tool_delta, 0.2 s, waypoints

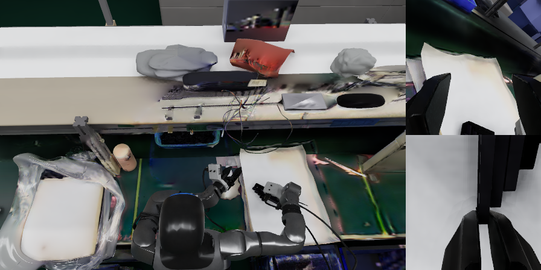R 344 1052 290, 1 100 -1, 51 0 86, 7. L 140 923 393, 62 19 76, 63 -70 -34, 49. Camera 1101, 1 86 51, 100 -1 0

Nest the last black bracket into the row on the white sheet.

R500501501500499501493 L500500500500500500501
